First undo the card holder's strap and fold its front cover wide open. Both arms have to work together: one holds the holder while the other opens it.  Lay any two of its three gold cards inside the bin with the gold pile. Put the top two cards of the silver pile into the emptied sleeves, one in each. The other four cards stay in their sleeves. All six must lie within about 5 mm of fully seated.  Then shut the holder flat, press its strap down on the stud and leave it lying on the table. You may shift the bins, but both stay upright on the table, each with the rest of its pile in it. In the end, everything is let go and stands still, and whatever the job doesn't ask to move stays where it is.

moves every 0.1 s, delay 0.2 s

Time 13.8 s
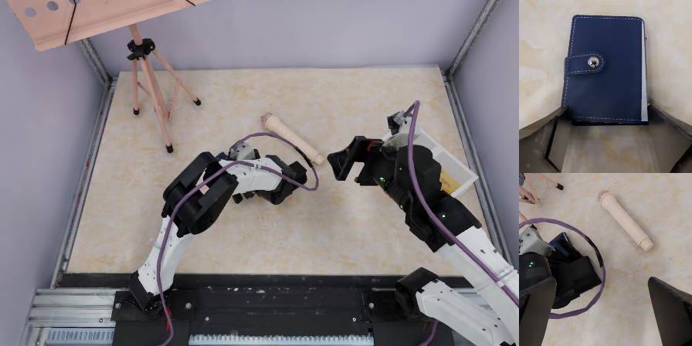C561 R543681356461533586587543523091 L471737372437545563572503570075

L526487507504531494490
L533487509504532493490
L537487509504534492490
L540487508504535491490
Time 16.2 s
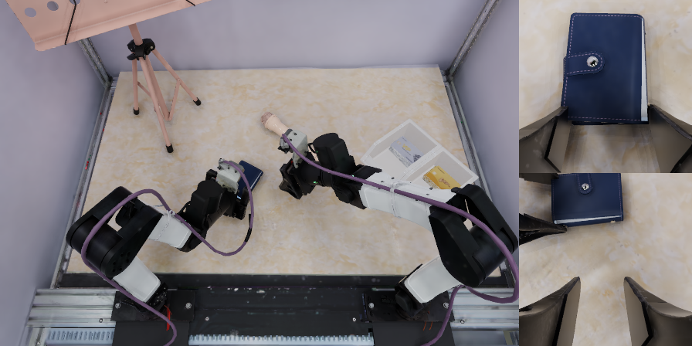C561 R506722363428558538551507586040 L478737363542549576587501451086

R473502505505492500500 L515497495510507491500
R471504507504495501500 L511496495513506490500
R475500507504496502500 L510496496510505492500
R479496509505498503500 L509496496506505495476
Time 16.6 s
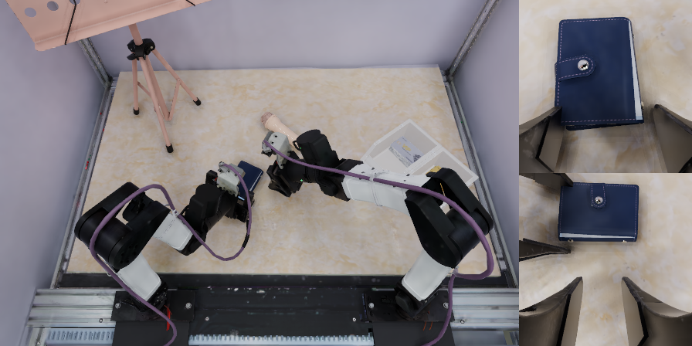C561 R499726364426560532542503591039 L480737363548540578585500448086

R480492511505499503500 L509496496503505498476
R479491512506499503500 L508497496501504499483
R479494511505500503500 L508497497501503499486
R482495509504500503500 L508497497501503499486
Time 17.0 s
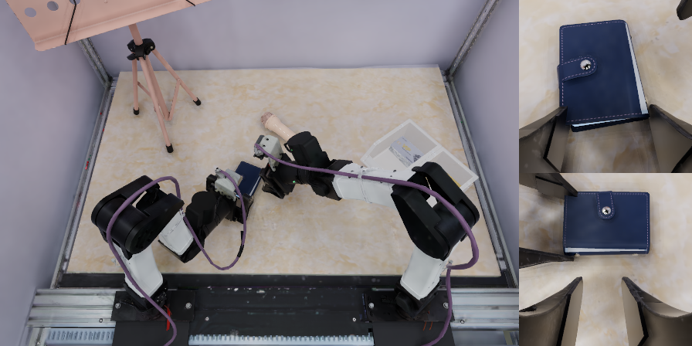C561 R495728365426560531540503591039 L480737362550536579585499447077

R483495510504500503500 L507497498501503499486
R483493511504501503500 L504497500
R483492510504501503500 L502497501
R485491508504501503500 L501497502
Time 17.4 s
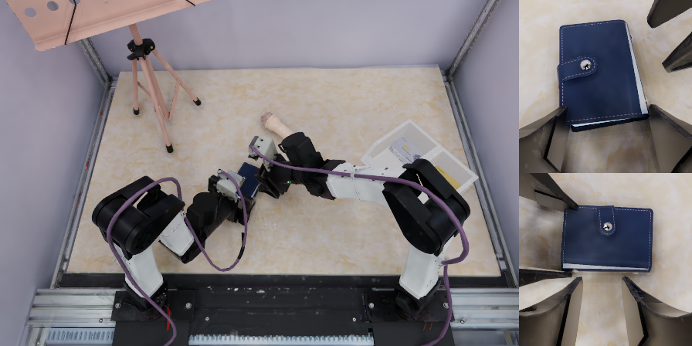C561 R492730365426560530540502592039 L482737361552536578583499445076

R487491507503501503500 L501497502
R489490507503501503500 L501497502
R490490507503501503500 L501497502
R491490507503501503500 L501497502
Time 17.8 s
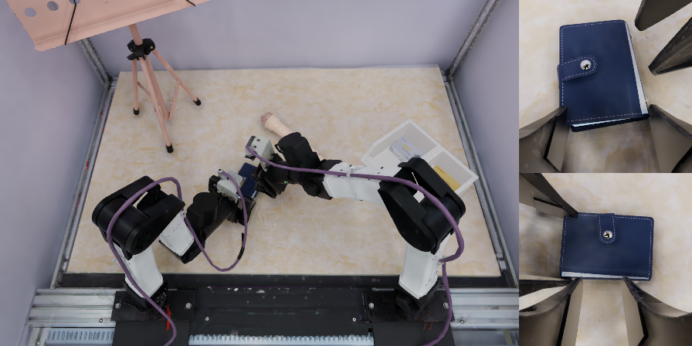C561 R491730366426559531540502592039 L482737361552536577583499444076

R491491507503501503500 L501497502
R491492506502500503500 L501497502
R494494504 L501497502
R497498501 L500497502
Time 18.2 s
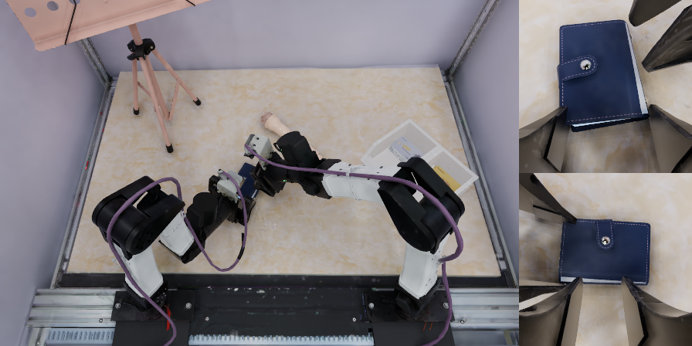C561 R489728367425557532540501592039 L482737361552536577583499444076

L500497502
L500497502
L500498502
L500498502
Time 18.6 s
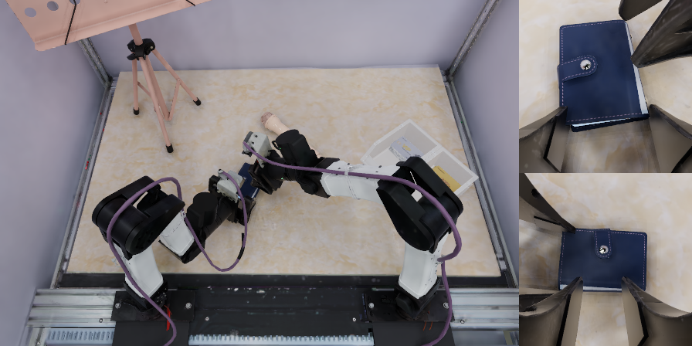C561 R488727368424556533540501592039 L482737361553536577583499444076

L500498502
L500498502
L500498502
L499498502
R496503501 L499498502501501499490
R492506503 L498498502501503499490
R489507504500498499500 L499498501501505499490
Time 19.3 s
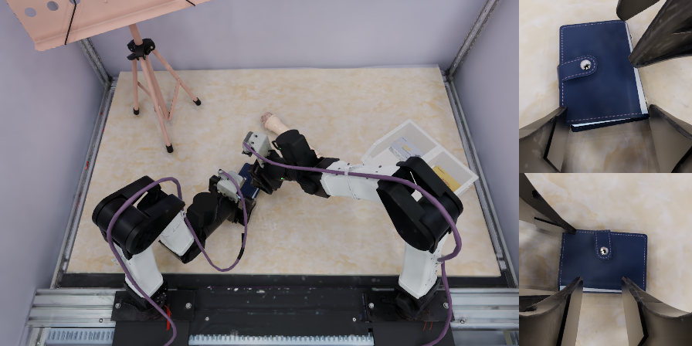C561 R488727368424556533540501592039 L482737361553536577582499443076

R491503504 L499498501501505500490
R492500505 L500498500501505501490
R493499505 L500498499501505501490
R492501505 L500498499501505501490
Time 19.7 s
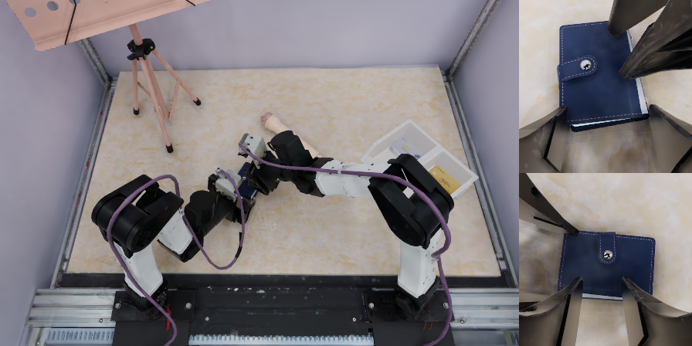C561 R486730369424557531539501592039 L482737361556535575581498441076

R491503504501498500500 L499498499501505501490
R492503504 L499498499501506501490
R494500504 L500498499501505501490
R496498503 L500498499501504500490
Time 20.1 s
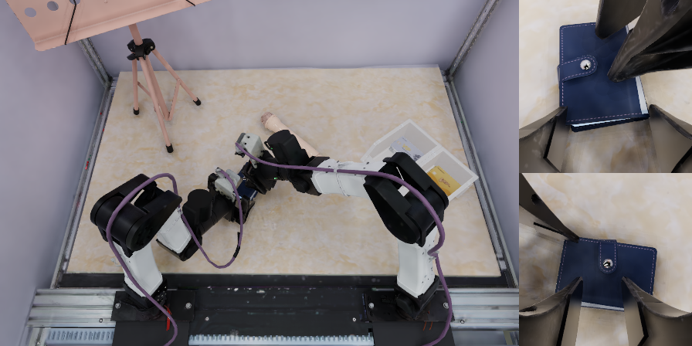C561 R484732369424558531539501592039 L482737361559535573578498438076

R497496502 L501498498
R497496502 L501498499
R497496502
R498497501
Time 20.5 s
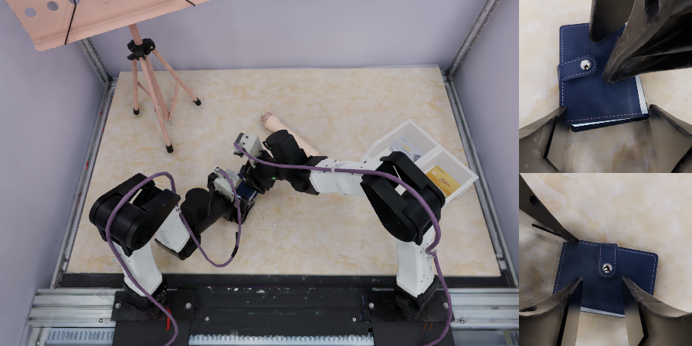C561 R483732370424558531538501592039 L482736361561535571577498436076

hold
hold
hold
hold
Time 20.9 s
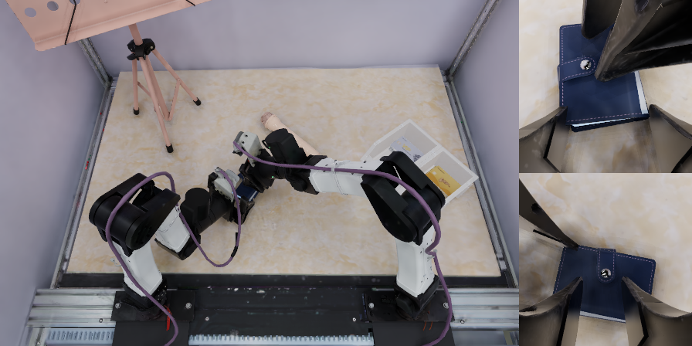C561 R483731370424557531538501592039 L482736361561535571576499435076

R498504502
R496507504
R495509506
R496507504
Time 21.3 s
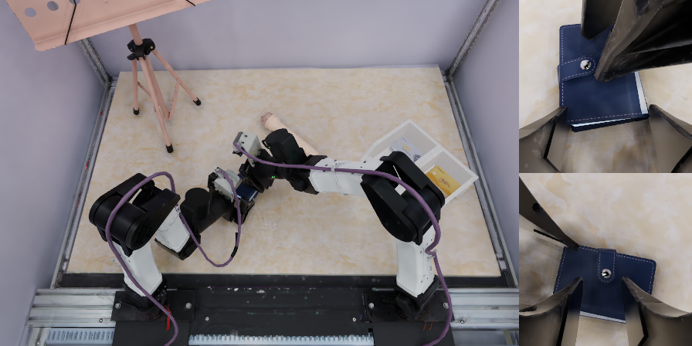C561 R482731371424557531538500593039 L482736361561535571576499435076

R498505503
R498504503
R498503502
R499506502
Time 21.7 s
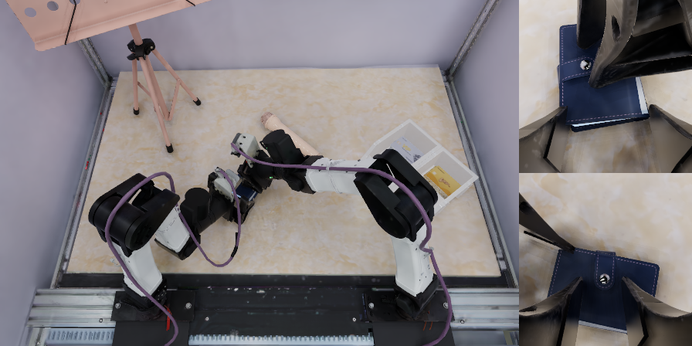C561 R481734372424557530538501593039 L482736361562534571576499435076

R499507501
R500508501
R501507500
R502506499
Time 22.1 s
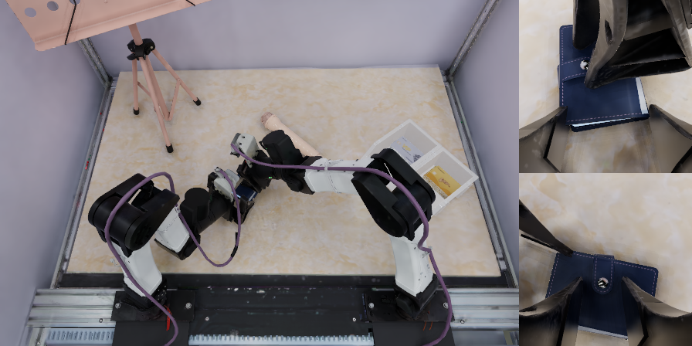C561 R480735372423556531537500593039 L482736361561535571576499435076

R503506499499500499485
R503506499499500499485
R503506499499500499489
R503505499
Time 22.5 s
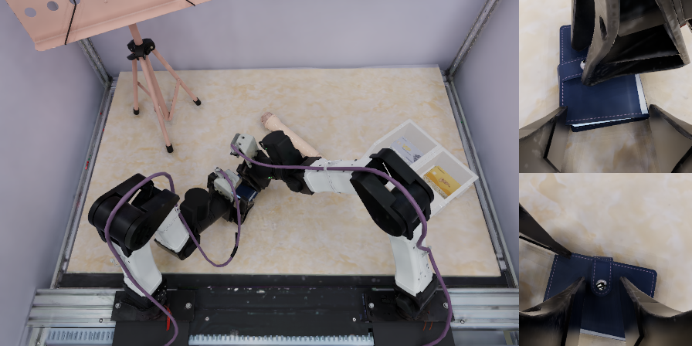C561 R480735372423556531537500593025 L481736361561535571576499435076

R503505499
R503505499
R503505499499501499485
R503505499499501499485
R503505500499501499489
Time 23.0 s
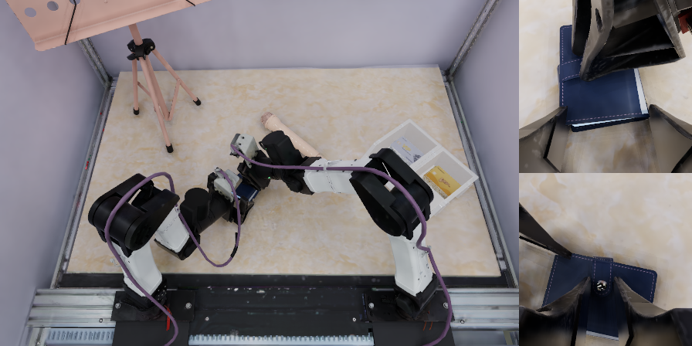C561 R480735372422555530536500593021 L481736361561535571576499435076

R504505500499501498490
R504505500499501498490
R504504500
R504504500
R503504500
R503504499
R503504499
R503504499
R502504499
R502504498
R502504498
R502504499
R503504499
R502503499
R502503499
R502503498
R502502499496501494490
R501501499493501489490
R501500500490501485490
R501500500489501483490
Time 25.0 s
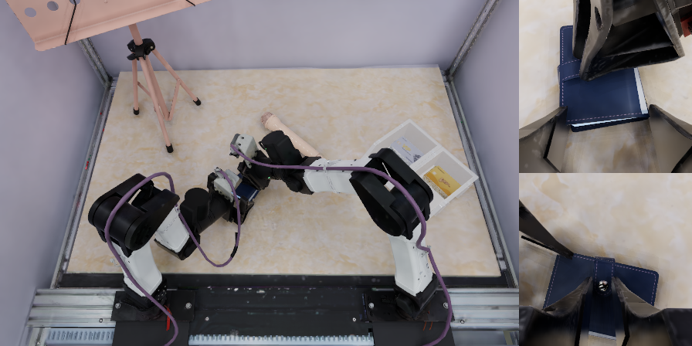C561 R480735372424558529536501593021 L481736361561535571576498435076

R502499499489501482490
R503499499489501482490
R503499498490501482490
R503499498490501482490
